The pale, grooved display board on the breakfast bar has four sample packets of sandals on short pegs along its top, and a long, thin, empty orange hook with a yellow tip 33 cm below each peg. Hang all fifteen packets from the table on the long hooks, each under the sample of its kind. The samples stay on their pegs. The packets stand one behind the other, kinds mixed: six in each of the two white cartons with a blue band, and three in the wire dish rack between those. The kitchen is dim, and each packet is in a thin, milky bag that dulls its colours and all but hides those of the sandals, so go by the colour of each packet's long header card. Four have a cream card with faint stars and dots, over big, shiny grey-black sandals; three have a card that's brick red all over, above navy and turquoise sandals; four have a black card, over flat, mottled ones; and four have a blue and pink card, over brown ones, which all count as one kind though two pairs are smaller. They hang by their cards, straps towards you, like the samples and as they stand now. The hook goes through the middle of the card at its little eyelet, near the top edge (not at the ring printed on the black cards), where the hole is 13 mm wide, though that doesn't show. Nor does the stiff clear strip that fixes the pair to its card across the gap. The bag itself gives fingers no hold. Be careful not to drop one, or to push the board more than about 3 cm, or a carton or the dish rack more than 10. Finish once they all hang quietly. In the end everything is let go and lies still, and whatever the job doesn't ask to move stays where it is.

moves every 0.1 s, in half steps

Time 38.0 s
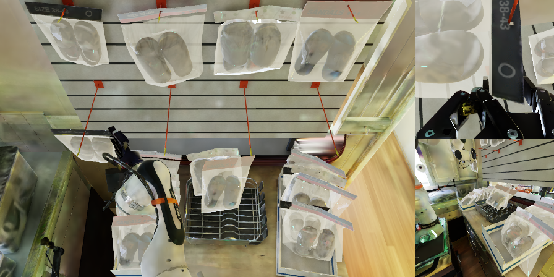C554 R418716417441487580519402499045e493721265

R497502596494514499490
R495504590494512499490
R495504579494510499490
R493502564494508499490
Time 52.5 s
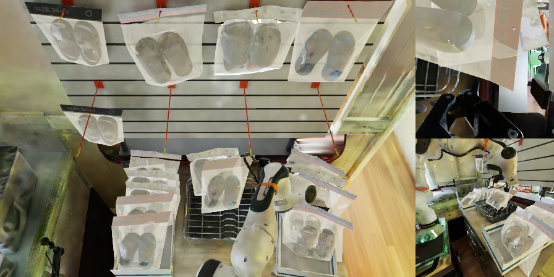C554 R556803428456562565496426567068e520731290

R503506498
hold
R498496497
R498494497
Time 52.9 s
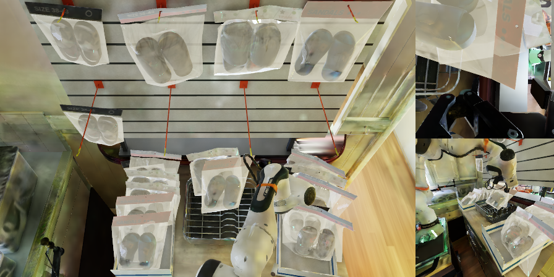C554 R557804428458562566496426567068e520731290

R498494497
R498494497
R498496497
R498498497
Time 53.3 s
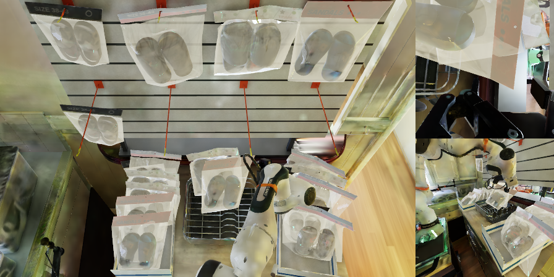C554 R557803428458562566496425567068e520731289

hold
hold
hold
hold
hold
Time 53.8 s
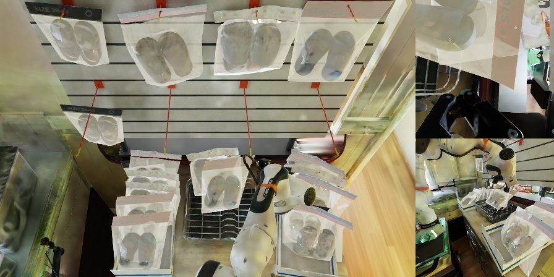C554 R557803428458562566496426567068e520730289

R496510517499498503511
R491518531499494506511
R486532556496492509509
R483544579496488512500
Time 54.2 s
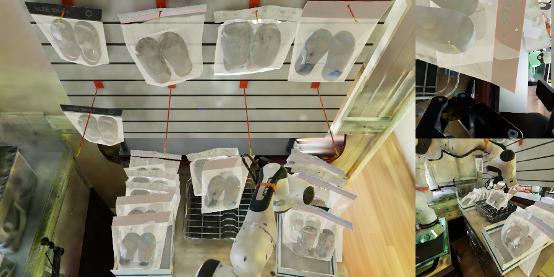C554 R555805430456561565496426567079e521732291

R481550590497488514500
R480554593497490514500
R488540571497494511500
R485534563496496509500
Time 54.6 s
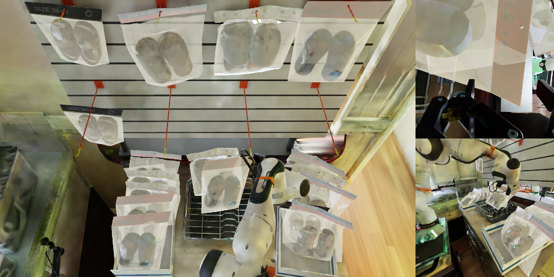C554 R551812439451560563496426567080e523738300

R482526554497498507500
R482520547497498507500
R483520544497500507500
R488522541497500507500
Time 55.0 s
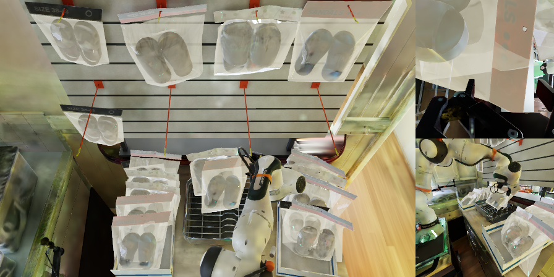C554 R548815443449560562495426567080e524741303

R491522539
R494520536
R499516532
R499516532
